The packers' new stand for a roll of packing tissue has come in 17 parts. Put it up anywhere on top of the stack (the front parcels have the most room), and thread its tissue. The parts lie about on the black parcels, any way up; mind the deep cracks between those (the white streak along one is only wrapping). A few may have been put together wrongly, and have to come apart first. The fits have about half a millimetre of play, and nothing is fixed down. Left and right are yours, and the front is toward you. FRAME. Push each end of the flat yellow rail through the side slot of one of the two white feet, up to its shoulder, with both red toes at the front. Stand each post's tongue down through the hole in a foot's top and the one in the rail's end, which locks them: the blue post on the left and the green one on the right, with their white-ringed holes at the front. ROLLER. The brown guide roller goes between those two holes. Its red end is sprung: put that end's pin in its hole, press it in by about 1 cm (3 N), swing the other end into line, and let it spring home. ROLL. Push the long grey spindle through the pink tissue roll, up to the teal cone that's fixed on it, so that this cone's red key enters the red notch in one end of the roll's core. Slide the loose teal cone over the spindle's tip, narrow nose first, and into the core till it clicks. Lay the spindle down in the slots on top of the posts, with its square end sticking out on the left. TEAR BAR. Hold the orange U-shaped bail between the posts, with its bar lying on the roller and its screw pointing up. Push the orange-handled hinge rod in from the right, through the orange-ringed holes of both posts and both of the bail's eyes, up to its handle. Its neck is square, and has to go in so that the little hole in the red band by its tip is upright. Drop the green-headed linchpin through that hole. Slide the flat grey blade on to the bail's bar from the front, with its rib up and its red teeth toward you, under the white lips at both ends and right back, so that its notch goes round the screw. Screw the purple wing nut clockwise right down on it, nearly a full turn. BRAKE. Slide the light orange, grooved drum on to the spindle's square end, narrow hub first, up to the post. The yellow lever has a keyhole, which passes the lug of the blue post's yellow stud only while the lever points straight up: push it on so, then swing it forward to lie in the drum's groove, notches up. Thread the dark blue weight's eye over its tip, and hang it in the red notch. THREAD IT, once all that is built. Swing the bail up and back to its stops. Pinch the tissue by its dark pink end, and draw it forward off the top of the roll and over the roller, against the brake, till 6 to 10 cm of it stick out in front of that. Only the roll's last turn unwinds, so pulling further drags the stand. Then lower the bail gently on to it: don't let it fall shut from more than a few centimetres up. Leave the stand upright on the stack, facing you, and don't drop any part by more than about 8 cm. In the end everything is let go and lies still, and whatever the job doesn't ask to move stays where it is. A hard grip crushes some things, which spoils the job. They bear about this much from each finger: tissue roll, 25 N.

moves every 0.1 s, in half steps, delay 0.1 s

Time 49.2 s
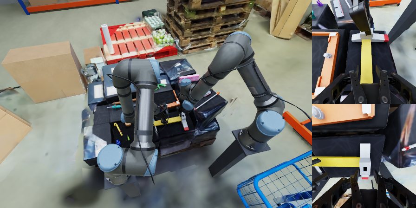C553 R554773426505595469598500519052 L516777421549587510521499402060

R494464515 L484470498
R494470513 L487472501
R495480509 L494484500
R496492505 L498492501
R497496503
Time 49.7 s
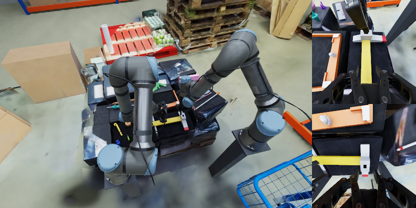C553 R553768428505595469598500518052 L514772420549586510521499402060

R497496503
R497496503
R497496503
R497498503
hold
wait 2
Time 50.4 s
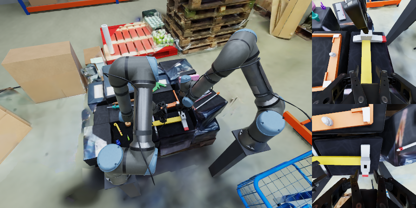C553 R553767429505595470598501518052 L514772420549586510521499402060

hold
L472500502501498504500
L404496500500496515500
L318490488499492525500
L263482463495492532500
L260478436493492531500
L298478421490494526500
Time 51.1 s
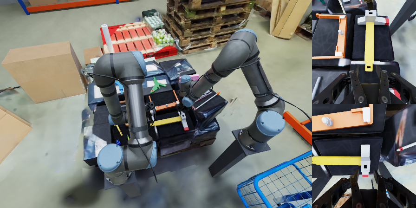C553 R553767429505595470598501518052 L481770416535593510526501403060

L369486435491496516500
L440494468496498507500
L488498492
hold
hold
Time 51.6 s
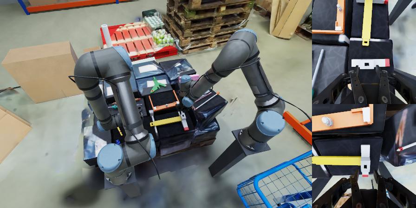C553 R553767429505595470598501518052 L459767407526596507528500404060

hold
hold
L504512501500500500512
L506522502500500500512
L508530502500500500511
L508524502
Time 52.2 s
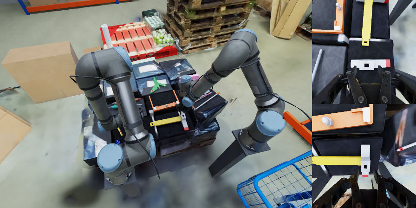C553 R553767429505595470598501518052 L460770407526596507528500404072

L508522502
L506520502
L506520502
L506518502
L506516502
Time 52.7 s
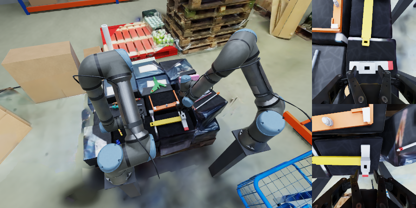C553 R553767429505595470598501519052 L461774407525596507528500404072

L504514501
L502512501
L502510501
L502510501
L504510501
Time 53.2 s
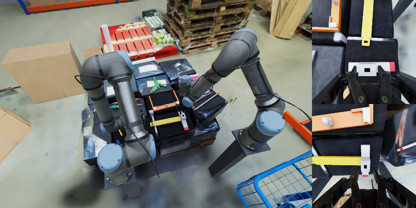C553 R553767429505595470598501519052 L462777408525596507528500404072

L504510501
L504510501
L502508501
L502508501
L502506501
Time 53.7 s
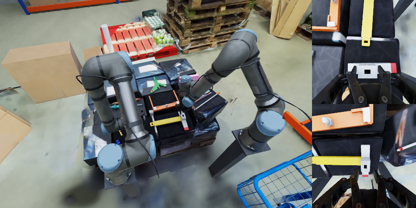C553 R553767429505595470598501519052 L462779408526596507528500404072

L502506501
L502506501
L502506501
L502506501
L502506501
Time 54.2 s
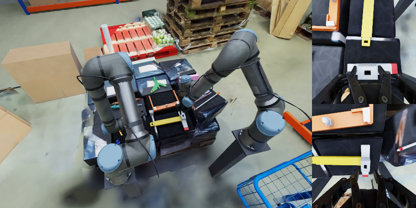C553 R553767429505595470598501519052 L463780408526596507528500404072

L502508501
L502508501
L502506501
L502504501
hold
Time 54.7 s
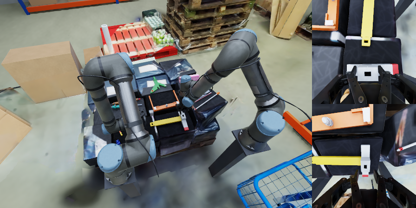C553 R553767429505595470598501519052 L463781408526596507528500404072

hold
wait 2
L500502500500500500460
L500502500500500500460
L500500500500500500460
L500500500500500500460
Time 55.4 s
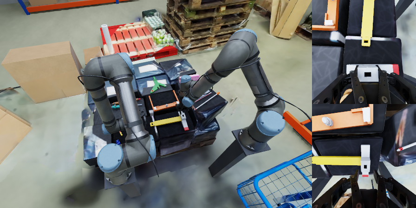C553 R553767429505595470598501519052 L463782408526596507528500404057

L500500500500500500460
L500500500500500500460
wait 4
L500488500
L500476500
L500466500
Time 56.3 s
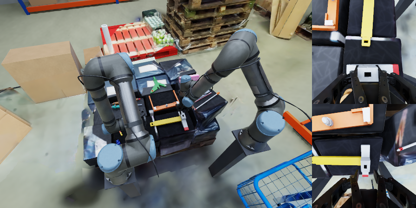C553 R553767429505595470598501519052 L463781408526596507528500404058

L500466500
L500466500
L500466500
L500478500
L500478500
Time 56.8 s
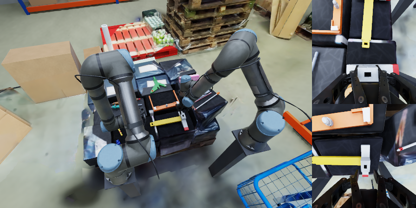C553 R553767429505595470598501519052 L463773408526596507528500404058

L500476500
L500466500
L500466500
L500478500
L500490500
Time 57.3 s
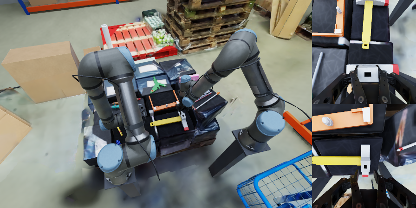C553 R553767429505595470598501519052 L463767408526596507528500404058

hold
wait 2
R500498500501484502508
R498498501503468505508
R494498500506454508508
R488498499506454508500
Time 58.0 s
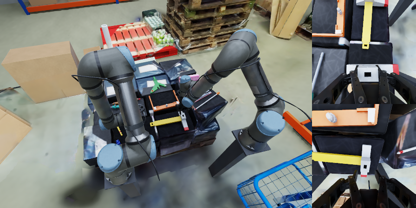C553 R553767429507596471595502530060 L463767408526596507528500404058

R486498498506456508500
R487500496504456507500
R484498498506456508500
R482498497506454508500
R483500495506456508500
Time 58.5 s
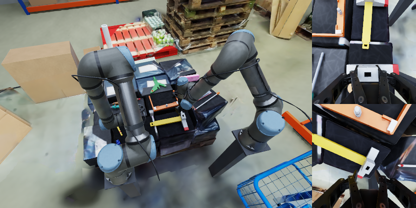C553 R550767428510597479578506562060 L463767408526596507528500404058

R485500496504456507500
R483502495504456507500
R482502497507454506500
R483502495506456508500
R487504496505458505500
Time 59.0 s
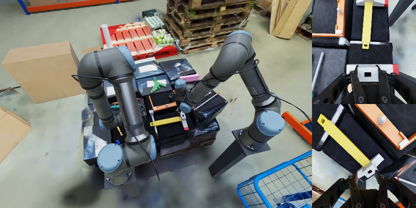C553 R546768428510599487551506586060 L463767408526596507528500404058

R491502495503472505500
R490504497503474503500
R490504497503474505500
R490504497503470505500
R493504496503472505500
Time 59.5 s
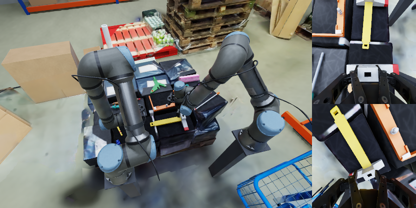C553 R544768427509599492529506596060 L463767408526596507528500404058

R493506496503474503500
R493506496503476503500
R495506496503480503500
R497506497501482502500
R497506497501482502500
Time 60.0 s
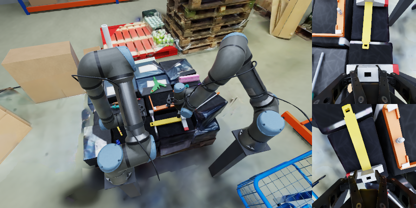C553 R542769427507600496510504599060 L463767408526596507528500404058

R496506499501482502500
R496504499501482502500
R499506498501484502500
R499504498502488501500
R499506498502488501500
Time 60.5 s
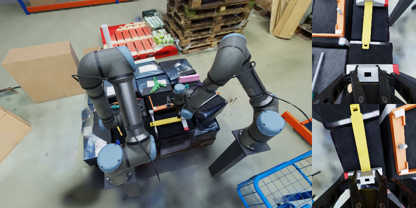C553 R541770427505600498497503600060 L463767408526596507528500404058

R499506498501486502500
R497506497501484502500
R499506498501484502500
R499506498501484502500
R498506499501486502500
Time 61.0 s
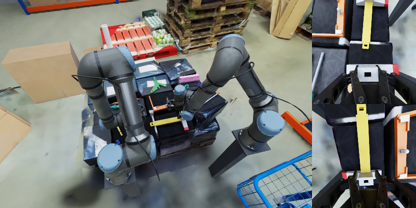C553 R540771427504600499486501599060 L463767408526596507528500404058

R501504498502492501500
hold
hold
hold
hold
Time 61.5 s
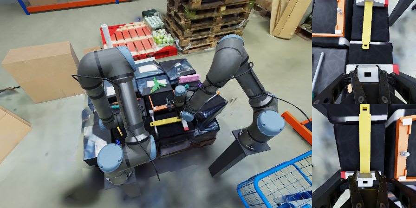C553 R540772426503600500481500598060 L463767408526596507528500404058

R501512498
R502524501
R502532501
R499524502
R499520502
R499520502
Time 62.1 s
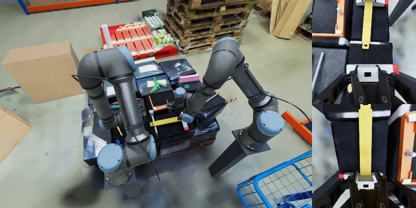C553 R541776426503600500481500598060 L463767408526596507528500404058

R500522500
R500520500
R498516499
R498514501
R498512499
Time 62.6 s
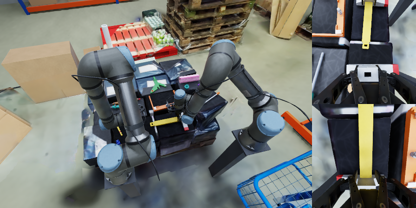C553 R541781426503600500481500598060 L463767408526596507528500404058

R498510499
R500510500
R498510501
R499510502
R498508501
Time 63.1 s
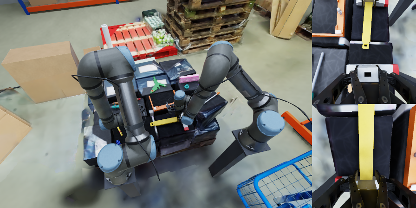C553 R541783426503600500481500598060 L463767408526596507528500404058

R499508502
R499506502
R499506502
R499506502
R499506502
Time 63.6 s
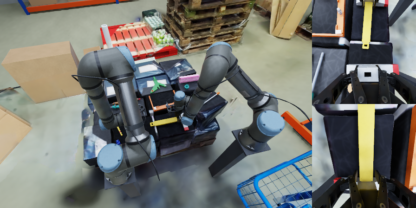C553 R541785426503600500481500598060 L463767408526596507528500404058

R499506502
R498506501
R498506501
R499506502
R499504502
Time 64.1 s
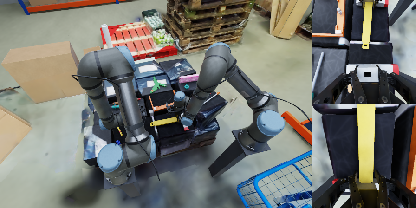C553 R541786426503600500481500598060 L463767408526596507528500404058

R499506502
R498504501
R499504502
hold
hold
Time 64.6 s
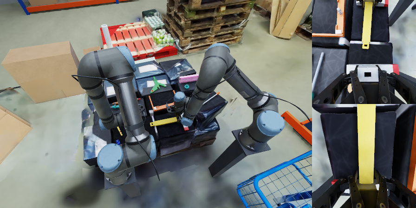C553 R541787426503600500481500598060 L463767408526596507528500404058

hold
hold
R498502499
R498504499
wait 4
R498500499500498500460
R498500499500498500460
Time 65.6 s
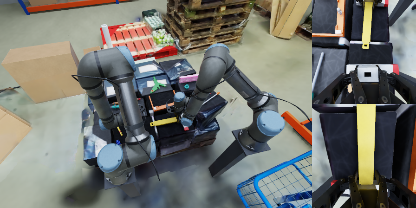C553 R541788426503600500481500598059 L463767408526596507528500404058

R500500500500498500460
R502500501500500500460
R502500501500500500460
R500500500500500500460
hold
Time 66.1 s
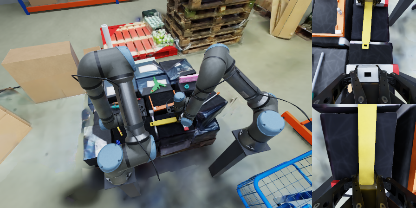C553 R541788426503600500480500598046 L463767408526596507528500404058

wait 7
R502488501499498504490
R505476504498494508490
R503478503498496508490
R497488503
R496496501
R496496499
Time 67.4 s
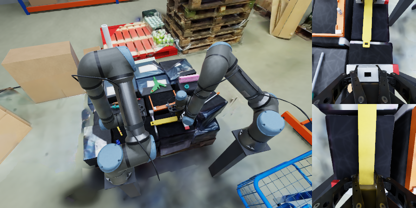C553 R542785426500600500478501598046 L463767408526596507528500404058

R496496499
R496498499
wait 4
L528514512500504500490
L583540530500512500490
L609552535500516500490
L573534521500510500490
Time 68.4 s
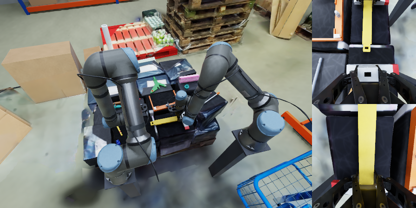C553 R541785426500600499478500598046 L472771411526596506524500403058

L521510506
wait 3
L498504499
L500508500
L502510501
L502510501
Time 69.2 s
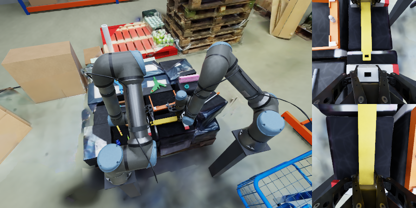C553 R541785426500600499478500598046 L478774413526596506521500402058

L502508501
L502508499
L504506501
L504506499
L502506501
